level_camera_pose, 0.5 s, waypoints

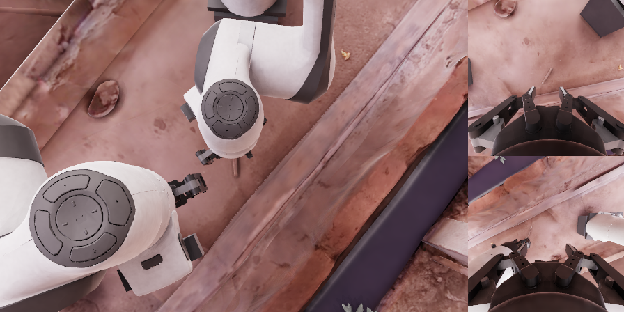R -110 648 -11, 0 100 1, -91 0 -42, 85. L -9 858 100, 0 100 -1, 82 1 57, 53. Camera 961, -1 100 9, 100 1 0
R473662247500600501409500458085 L498714275500600499582501557053

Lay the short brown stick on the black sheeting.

L498749274500600500599500511050
